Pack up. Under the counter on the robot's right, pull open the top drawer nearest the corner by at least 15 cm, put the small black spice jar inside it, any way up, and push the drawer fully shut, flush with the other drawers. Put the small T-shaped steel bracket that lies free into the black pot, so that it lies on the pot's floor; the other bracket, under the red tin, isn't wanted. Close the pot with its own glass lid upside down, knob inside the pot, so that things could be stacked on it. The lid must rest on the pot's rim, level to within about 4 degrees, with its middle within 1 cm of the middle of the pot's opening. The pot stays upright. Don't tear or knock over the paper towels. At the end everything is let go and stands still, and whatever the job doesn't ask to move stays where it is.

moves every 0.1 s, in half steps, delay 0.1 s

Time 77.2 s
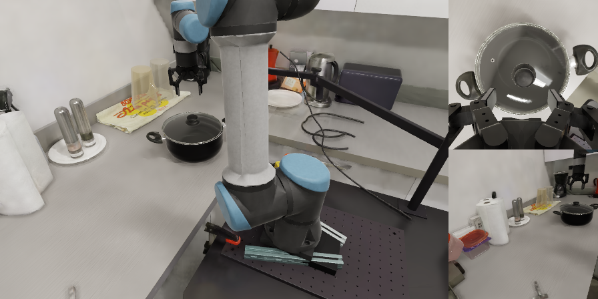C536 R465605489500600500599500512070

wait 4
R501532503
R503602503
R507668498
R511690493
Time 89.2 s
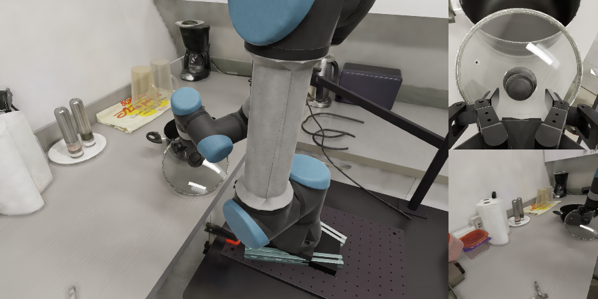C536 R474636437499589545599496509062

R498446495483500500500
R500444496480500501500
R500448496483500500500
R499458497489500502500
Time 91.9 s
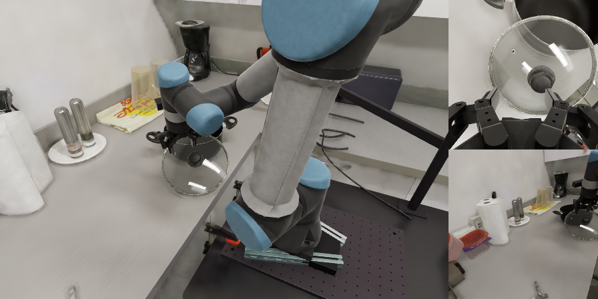C536 R463626431495595531590490543062

R397522432492400476500
R392524422492394476500
R390528412495388475500
R387530403495382475500
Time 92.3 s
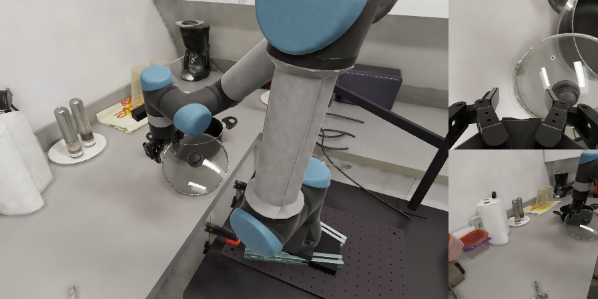C536 R451628423492596526564484576062

R386532394495378475500
R386536383495374475500
R389538374496372475500
R392542364496370475500
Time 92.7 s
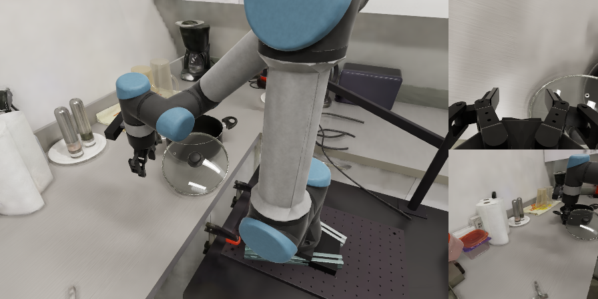C536 R437631411491597520517482597062

R397544357496370477500
R402546349496368477500
R409548343498370478500
R415550338497370480500
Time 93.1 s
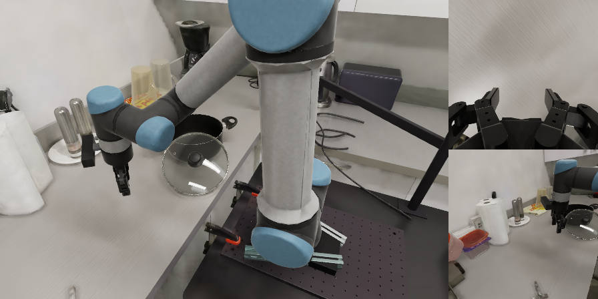C536 R424635395490599514463483591062

R424552336497372480500
R434554333496374482500
R442554334495378483500
R452554335497382484500
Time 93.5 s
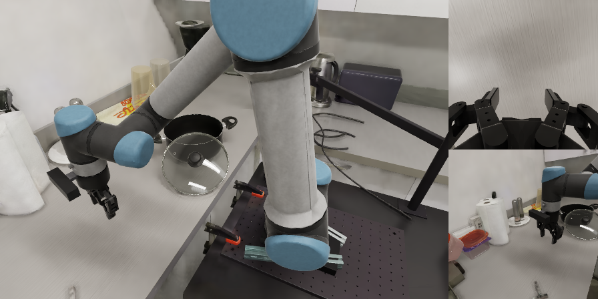C536 R414640376492599508420488559062

R460554338497388486500
R468552343497394486500
R476552352497402486500
R483550361496408488500
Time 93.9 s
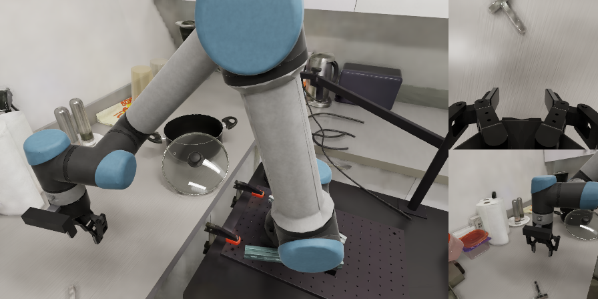C536 R409645357494600504402494516062

R488548372498416489500
R494544385497426490500
R497540399496436492500
R500536415498446493500
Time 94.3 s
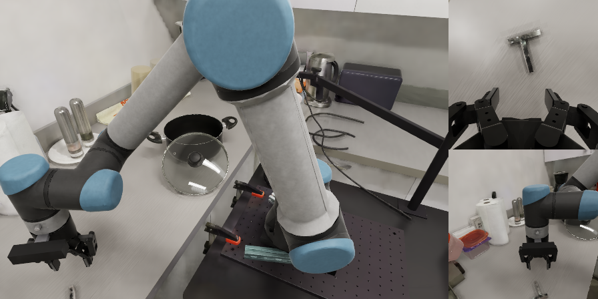C536 R407650342497600501402497481062

R502530430498458493500
R504524450498470495500
R504520467500480496500
R503516480500488496500
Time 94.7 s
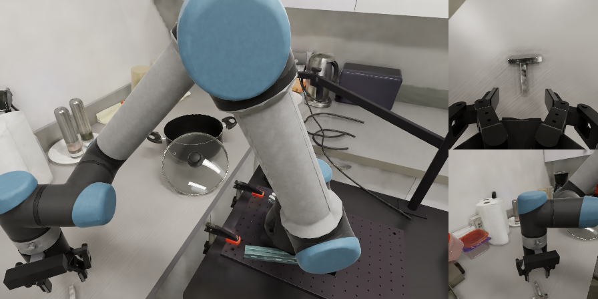C536 R406652333498600500407499463062

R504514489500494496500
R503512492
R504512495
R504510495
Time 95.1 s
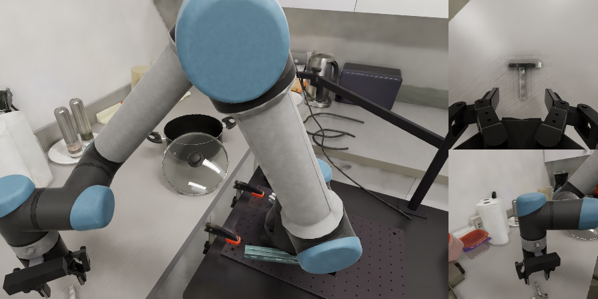C536 R406653332499600500409499459062

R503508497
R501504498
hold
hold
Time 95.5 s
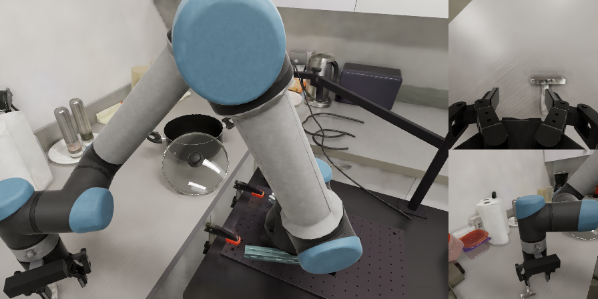C536 R407654331501600500409501459062

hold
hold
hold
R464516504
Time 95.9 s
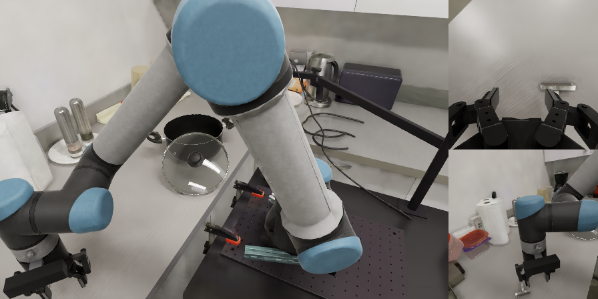C536 R407654331501600500409501459062

R399552507499498502500
R368574511
R383566510
R416550509
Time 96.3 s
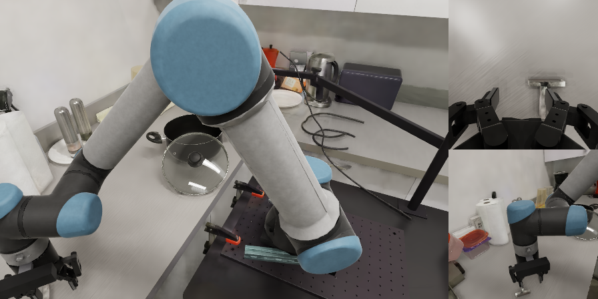C536 R398658331500600500409500458062

R450530507
R475516505
R488508504
R494504504
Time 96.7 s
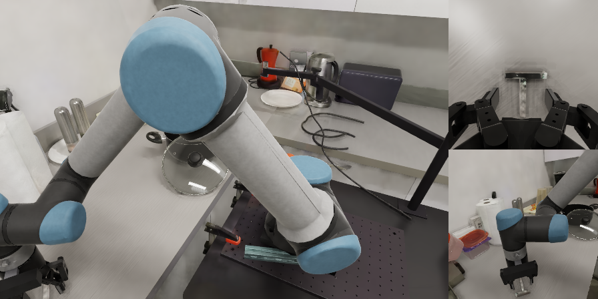C536 R391663332500600500409500458062

R499502504
hold
hold
hold
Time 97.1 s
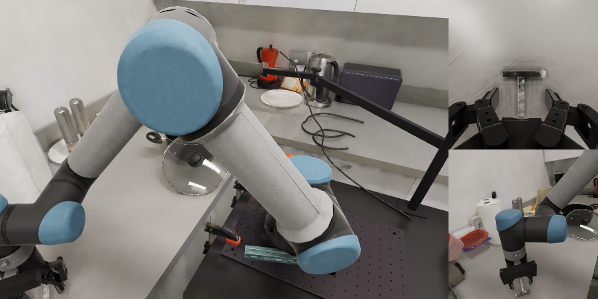C536 R390663332500600500409500458062

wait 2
R503500499500500500460
R501500498500500500460
R500498500500500500460
hold
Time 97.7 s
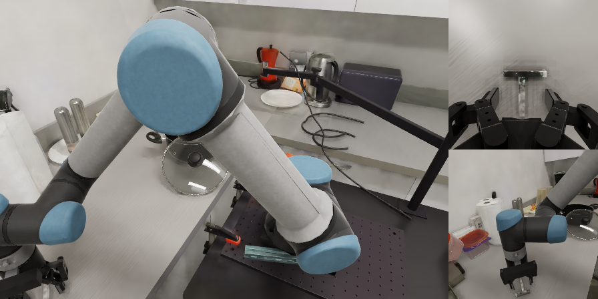C536 R390664332500600500409500458055

R498498499500500500460
R498498499500500500467
R498498499500500500478
R498498499500500500478
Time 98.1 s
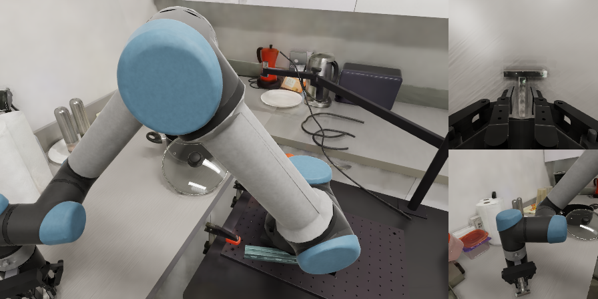C536 R390664332500600500409500458016

R498498499500500500490
R500498500500500500491
R500500500500500500491
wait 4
R500488500
R500476500
R500466500
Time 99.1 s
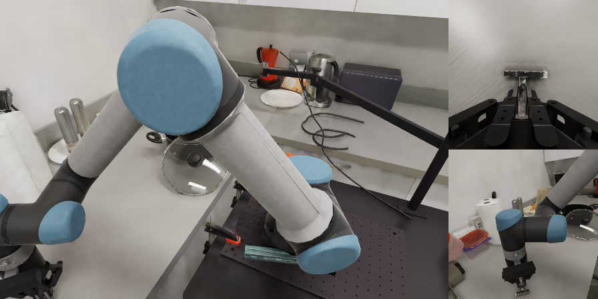C536 R390663332500600500409500458009

R500456500
R499448502
R499446504
R499444504
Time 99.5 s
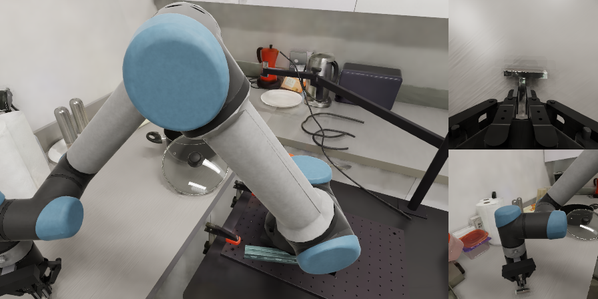C536 R391660332501600500409501458008

R500442506
R499444508
R500442511
R500442511
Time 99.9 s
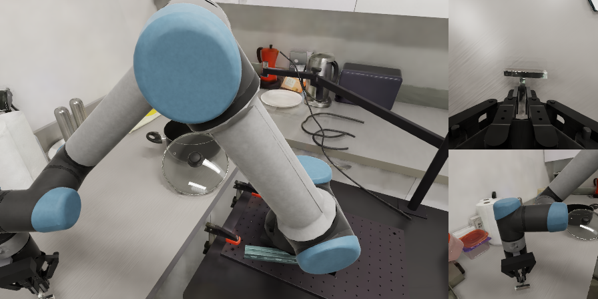C536 R391655333501600500409501458008

R500444513
R500442513
R501442513
R501444513
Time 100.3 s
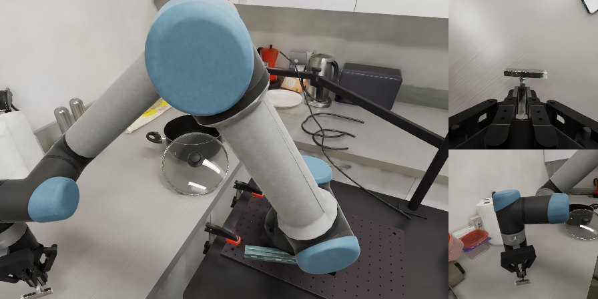C536 R391649334501600500409501458008

R501442513
R501442513
R501444513
R500454511
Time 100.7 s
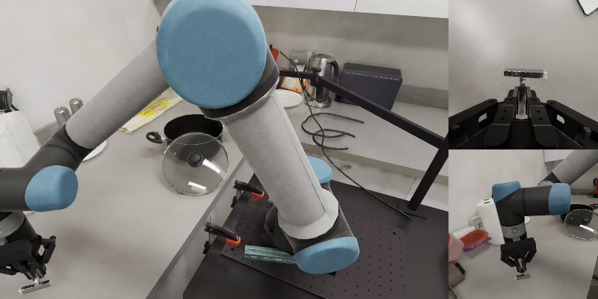C536 R392643335501600500409501458008

R499466508
R498476506
R497482503
R497486503
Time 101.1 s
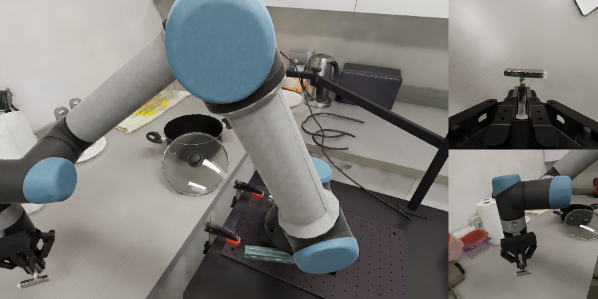C536 R392640336501600500409501458008

R497488503
R497492501
R497496501
hold
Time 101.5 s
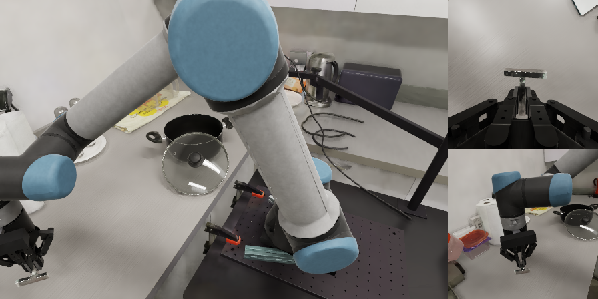C536 R392638336500600500409500458008

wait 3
R498502510500502500492
R493498547500512500492
R487494600500528500492
R483488667500548500492
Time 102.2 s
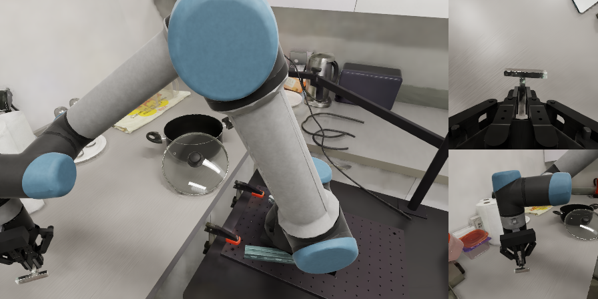C536 R391638338500600500409500460008

R487482736500566500492
R493484702500558500492
R508480750501570498492
R528476794501584498492
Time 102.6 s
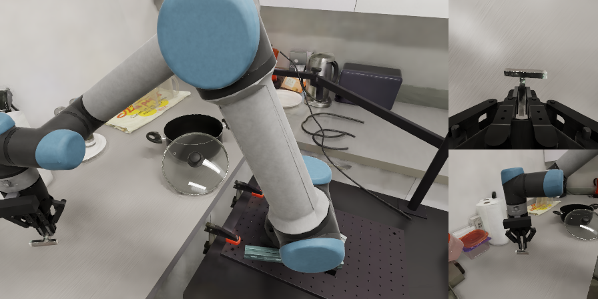C536 R389636361500600500402499481008

R529480743501570498492
R557476790501584498492
R550484715500564500492
R581478765500580500492
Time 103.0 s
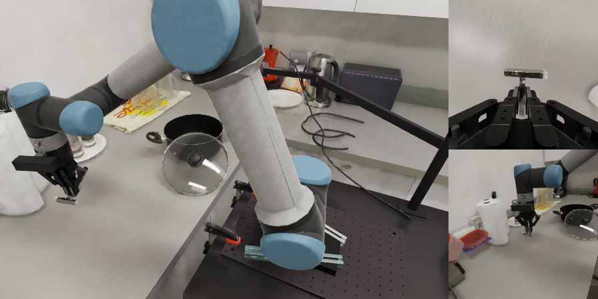C536 R392633393500600500401500512008

R569484700500562500492
R604478754500580500492
R586484694500562500492
R628480742500580500492
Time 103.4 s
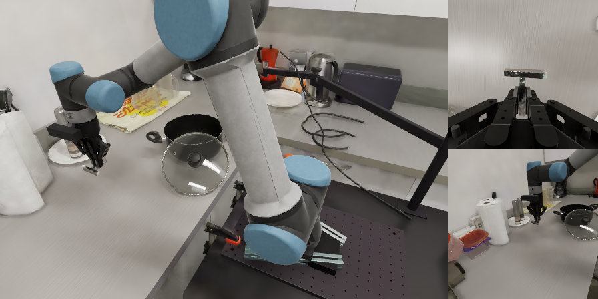C536 R400631421500600500409499541008

R605484682498560499492
R648480721498578499492
R620484666498560499492
R661480698498576499492
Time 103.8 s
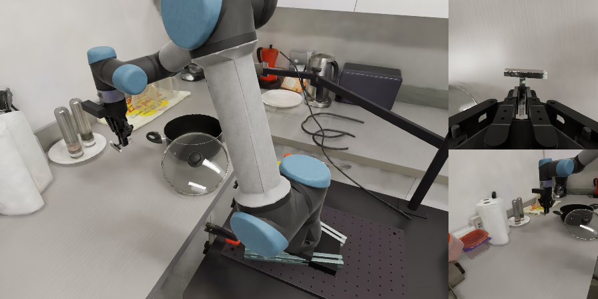C536 R414628447499600500424499565008

R696478713500586500492
R665482670501570498492
R690482673501576498492
R697482660498574499492
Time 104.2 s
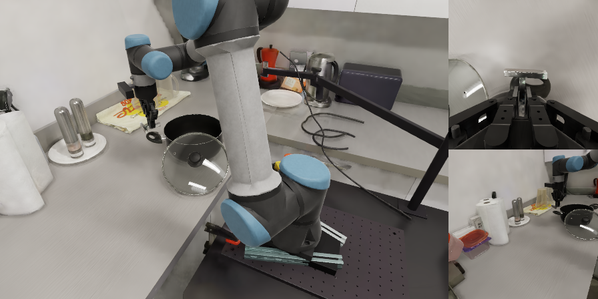C536 R434626471500600500448500586008

R701482647498574499492
R686484626498566499492
R646488590500552500492
R599492556500534500492
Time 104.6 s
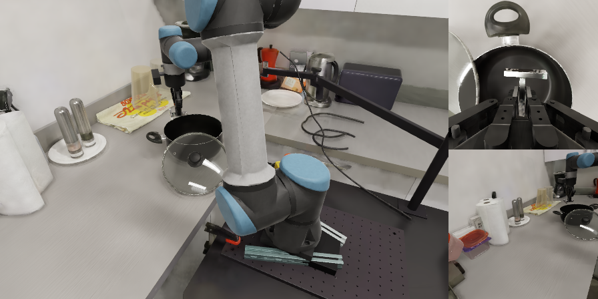C536 R456623489500600500475500597008

R557496530500520500492
R529500513500510500492
R514502503
R507502498
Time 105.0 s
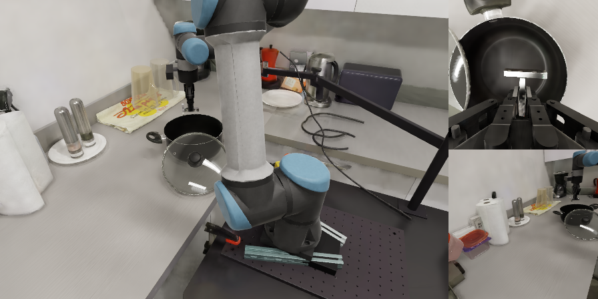C536 R465622495500600500486500599008

R505502498
hold
hold
hold
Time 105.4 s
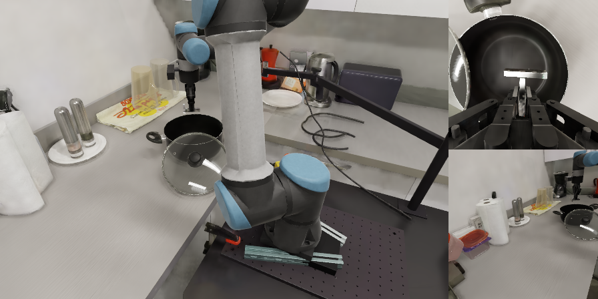C536 R466623495500600500487500599008

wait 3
R496524505
R496584511
R495660513
R499728508
R500702504
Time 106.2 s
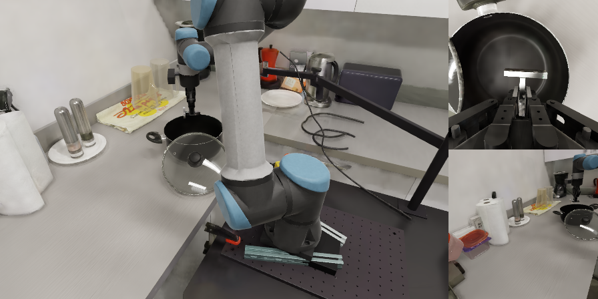C536 R466630496499600501487499599008

R505710493
R507674486
R507630486
R505590487
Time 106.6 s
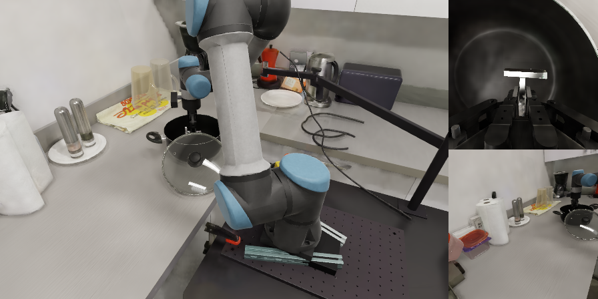C536 R466653496499600502487498599008

R504556489
R503536492
R502526494
R502520494
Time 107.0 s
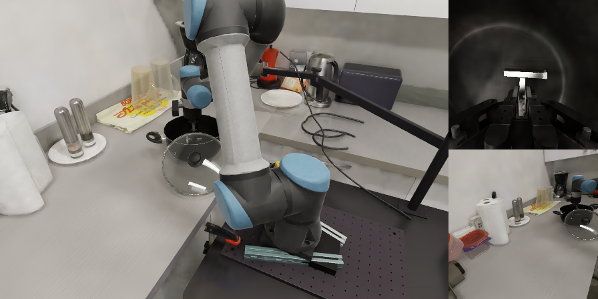C536 R466659496499600502487498599008

R502516494
R501512496
R501506498
hold
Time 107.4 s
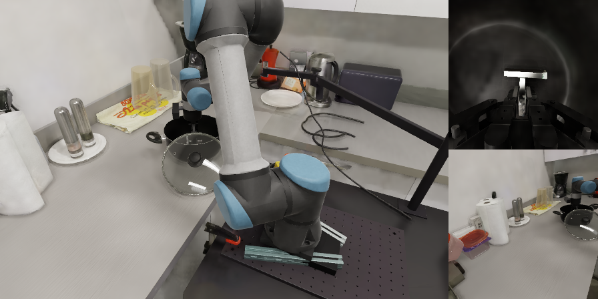C536 R466662495500600500487500599008

hold
R499496502
R499496502
R499496502
R499496502
R499496502
R499496502
R499496502
R499496502
R500496500500500500536
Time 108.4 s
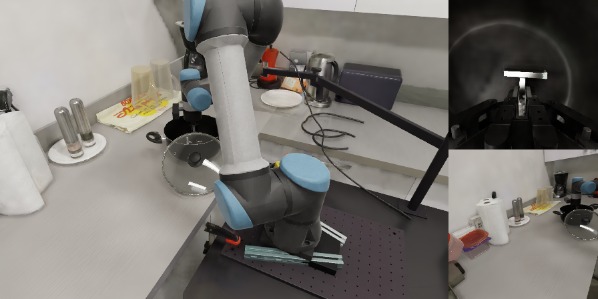C536 R466662495500600500487500599008

R500496500500500500536
R500494500500500500536
R500494500500500500536
R499482502500500500525
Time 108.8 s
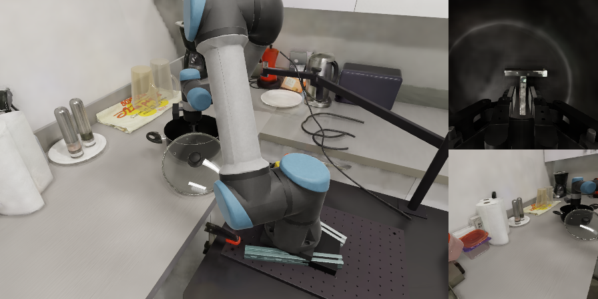C536 R466662495500600500487500599027

R499472502500500500510
R499462502
R499466502
R500474500
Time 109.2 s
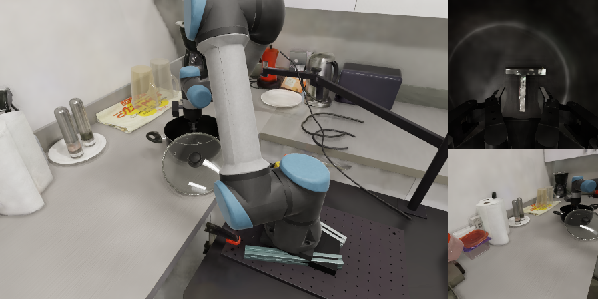C536 R466660495500600500487500599044

R500484500
R500490500
R500494500
hold
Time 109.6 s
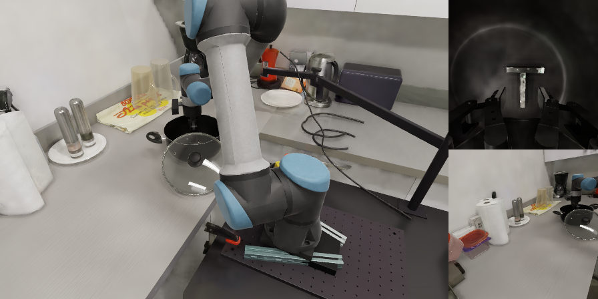C536 R466657495500600499487501599044

hold
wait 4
R499498502
R499492502492500499500
R499478504482500497500
